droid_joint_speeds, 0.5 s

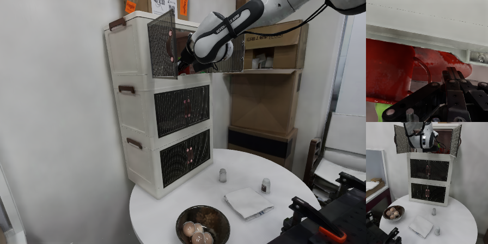R joints -30 47 42 -85 -36 171 -7, 877 77 587, 76 25 -60, -41 90 -14, 0. Camera 22 472 612, 86 -43 -29, -46 -88 -5

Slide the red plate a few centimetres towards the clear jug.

[0.02, 0.02, -0.03, 0.01, 0.00, 0.02, 0.00, 1.00]
